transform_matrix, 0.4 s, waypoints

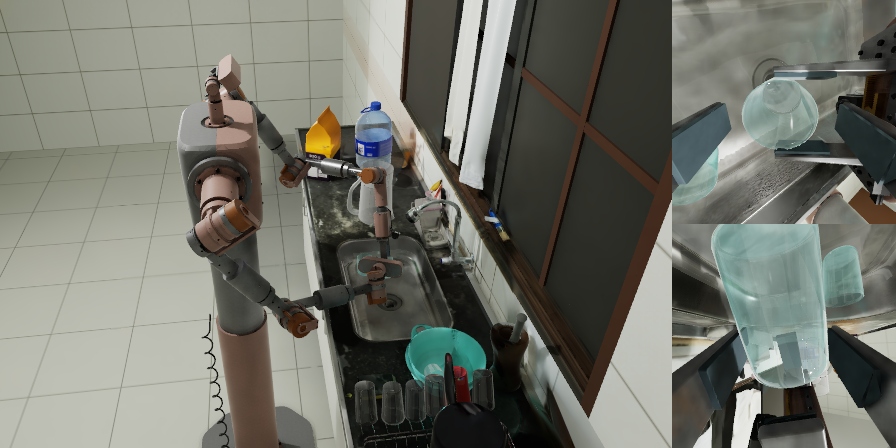R 521 77 140, 31 82 -49, -93 36 2, 56. L 525 93 157, 1 -48 -88, -31 -83 45, 78. Camera 111 -1550 1445, 12 82 -56, 99 -14 0
right matrix: -0.197 -0.931 0.308 0.521 -0.445 0.365 0.818 0.077 -0.874 0.024 -0.486 0.140; gripper: 0.056
left matrix: 0.949 -0.314 0.014 0.525 -0.269 -0.834 -0.482 0.093 0.163 0.454 -0.876 0.157; gripper: 0.078

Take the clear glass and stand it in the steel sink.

right matrix: -0.202 -0.929 0.311 0.522 -0.446 0.370 0.815 0.071 -0.872 0.026 -0.489 0.135; gripper: 0.050
left matrix: 0.952 -0.306 0.013 0.524 -0.263 -0.837 -0.480 0.085 0.158 0.454 -0.877 0.147
